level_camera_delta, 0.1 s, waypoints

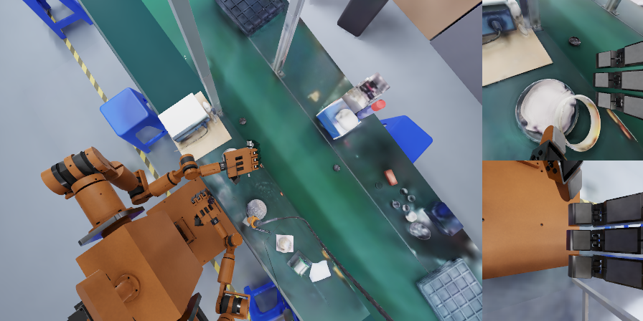R -276 1333 -164, -8 98 -16, -27 -18 -95, 14, tips -134 -60 124, -112 -76 118, -91 -103 116, -69 -128 104. L -28 1110 105, -45 85 27, 50 0 86, 78, tips -131 50 136, -173 142 126, -144 167 127, -119 193 115. Camera 1168, -1 100 9, 100 1 0

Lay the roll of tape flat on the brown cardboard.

R500500500499500500500t500500500i499499501m501501500r500500500 L502502501500500499491t501502499i500499496m508493501r508492502
